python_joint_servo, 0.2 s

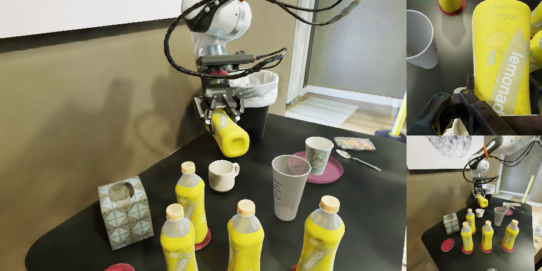R joints 1 40 -2 -78 19 89 24, 600 84 257, -45 32 -83, 51 86 5, 61. Camera 219 573 564, 61 -65 -46, -75 -66 -5
arm.servo_j([0.021, 0.701, -0.034, -1.355, 0.339, 1.552, 0.422])
arm.gripper.move(0.061)

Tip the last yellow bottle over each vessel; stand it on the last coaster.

arm.servo_j([0.056, 0.476, -0.065, -1.760, 0.271, 1.746, 0.369])
arm.gripper.move(0.021)
